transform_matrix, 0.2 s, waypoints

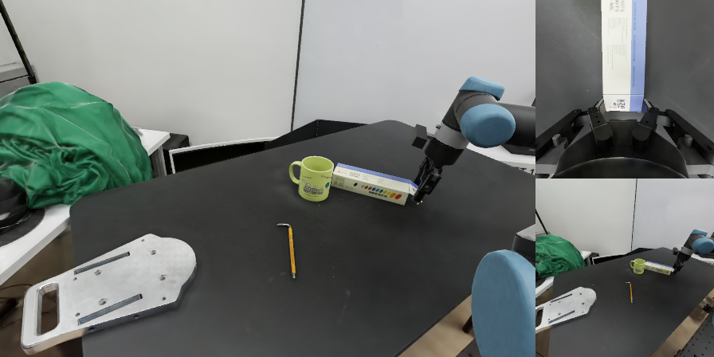R 467 -324 36, 13 10 -99, 56 -83 -1, 69. Camera 144 380 475, 70 -47 -54, -53 -85 4
matrix: 0.816 0.562 0.134 0.467 0.553 -0.827 0.098 -0.324 0.165 -0.006 -0.986 0.036; gripper: 0.069

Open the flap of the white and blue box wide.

matrix: 0.827 0.561 -0.030 0.468 0.561 -0.828 -0.019 -0.326 -0.035 -0.001 -0.999 0.044
